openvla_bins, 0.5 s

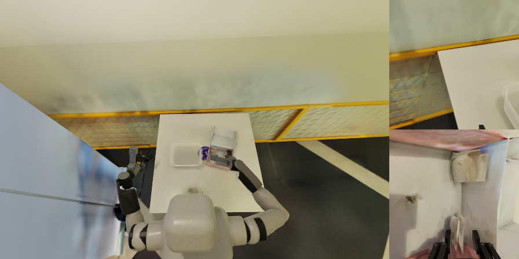R 244 186 1249, -1 -13 99, 20 -97 -13, 32. L -334 168 1142, 19 -43 88, 98 17 -12, 70. Camera 1227, -1 -49 -87

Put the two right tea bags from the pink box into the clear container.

128 131 130 127 128 128 0 128 128 128 128 128 128 255
